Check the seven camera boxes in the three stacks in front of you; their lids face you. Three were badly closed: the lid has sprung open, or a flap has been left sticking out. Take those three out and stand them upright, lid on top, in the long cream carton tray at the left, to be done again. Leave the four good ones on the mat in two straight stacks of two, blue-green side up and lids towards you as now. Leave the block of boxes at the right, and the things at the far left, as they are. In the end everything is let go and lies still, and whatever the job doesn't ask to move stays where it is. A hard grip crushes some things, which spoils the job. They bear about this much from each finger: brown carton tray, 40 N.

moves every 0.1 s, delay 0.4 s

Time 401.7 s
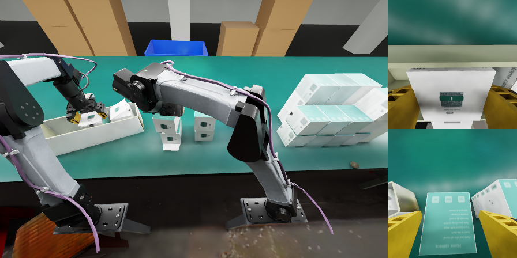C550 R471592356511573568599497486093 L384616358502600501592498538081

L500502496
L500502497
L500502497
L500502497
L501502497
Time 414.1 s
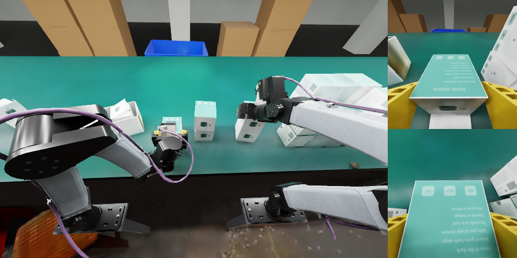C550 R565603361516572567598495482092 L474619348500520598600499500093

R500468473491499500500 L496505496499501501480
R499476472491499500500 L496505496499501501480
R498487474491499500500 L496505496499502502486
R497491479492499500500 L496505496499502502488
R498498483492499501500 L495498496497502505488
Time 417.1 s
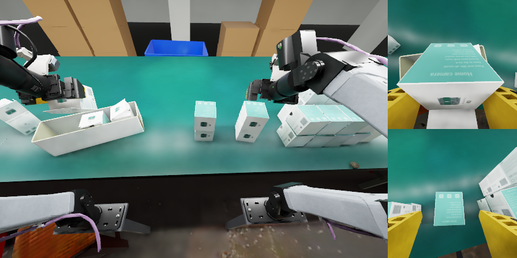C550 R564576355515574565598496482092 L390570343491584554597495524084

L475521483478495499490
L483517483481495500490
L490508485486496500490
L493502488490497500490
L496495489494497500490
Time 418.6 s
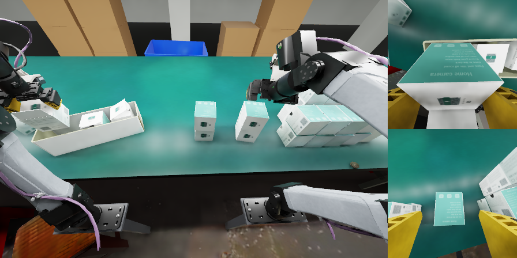C550 R564576355515574565598496482092 L360586343491599508593506536084

L501495499
L500495500
L500496500
L500496500
L500498501
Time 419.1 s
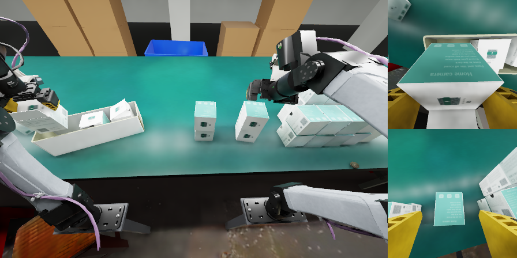C550 R564576355515574565598496482092 L360585341492600505593505537084

hold
hold
L499501501
L499501501
hold
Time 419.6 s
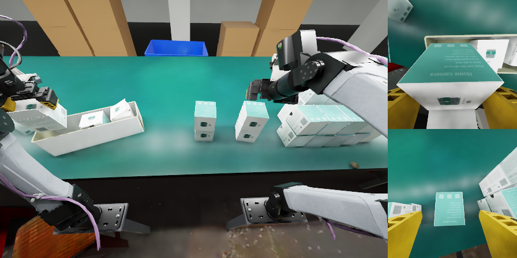C550 R564576355515574566598496482092 L360584340491599507593506537084

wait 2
L499508502498500499490
L498514503496500497490
L497525505493500495490
L496535507490500493490
L494550510487499490490
L494558512486499488490
L493563513485499488490
L492563514486499488490
L494559512488499490490
L497555508490499491490
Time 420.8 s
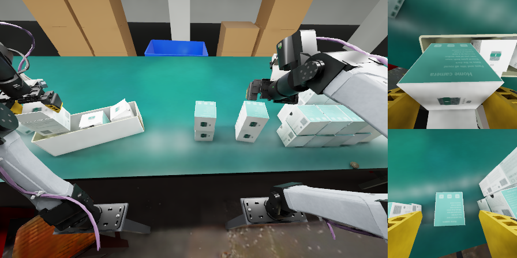C550 R564576355515574566598496482092 L359592342496600500593504537084

L501545502493499493490
L503538500494499494490
L505530497495499494490
L505527497495499494490
L505526497495500494490
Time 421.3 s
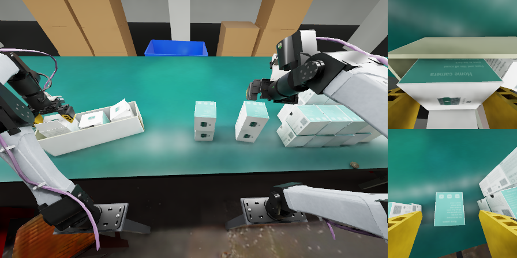C550 R564576355515574566598496482092 L356611347505599486593501538084

L506525498495500494490
L506524497495500494514
L506524497494500494510
L507511495495500495508
L509495493497500496500
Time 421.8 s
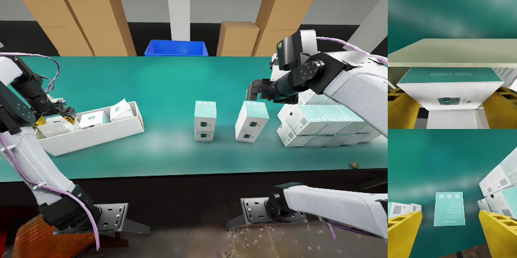C550 R564576355515574566598496482092 L355613347505599486592500538084

L508471494502499500500
L507453495507499503500
L508437496511499506500
L509424497516500509500
L511430492515500509500
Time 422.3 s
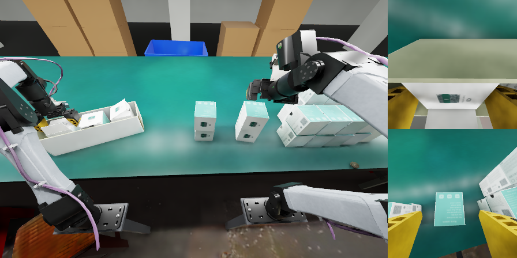C550 R564576355515574566598496482092 L355617347507598484592500538092

L514445486513501508500
L515466483507500504500
L514482484503500502500
L508489493
L505491496
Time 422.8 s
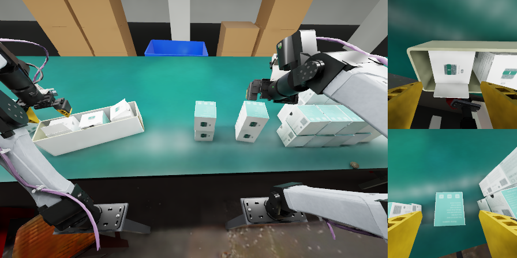C550 R564576355515574566598496482092 L356600347498600497592503539092

L503489498503501502500
L504489498503501501500
L504489498503501501500
L504488498503501501500
L504489498503501501500
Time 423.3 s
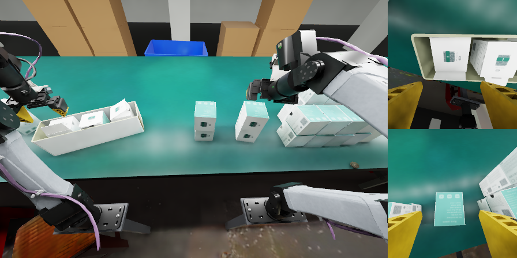C550 R564576355515574566598496482092 L359596342497600499592503539092

L503492499
L502497499
hold
L501503500
L501502500
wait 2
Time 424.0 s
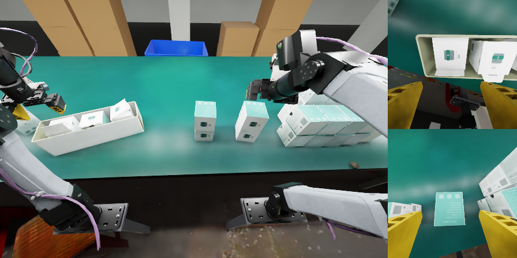C550 R564576355515574566598496482092 L359592342495600502592503539092

hold
hold
hold
hold
hold
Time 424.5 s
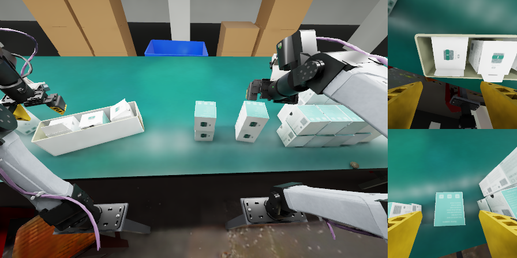C550 R564576355515574566598496482093 L359593342496600502592503539092

hold
hold
hold
hold
hold
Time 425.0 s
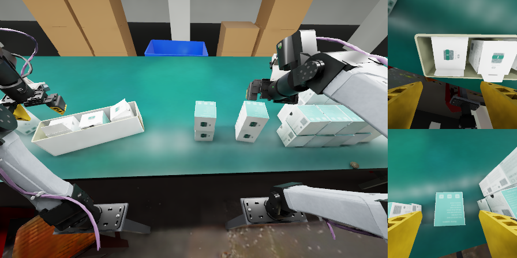C550 R564576355515574566598496482093 L359593342496600502592503539092

hold
hold
hold
hold
hold
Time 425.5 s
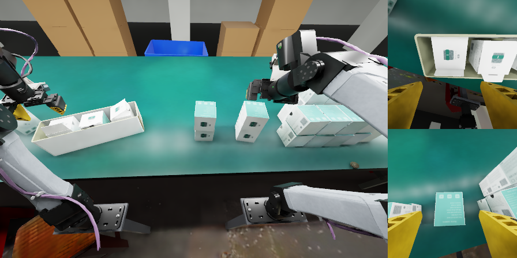C550 R564576355515574566598496482093 L359593342496600502592503539092

done
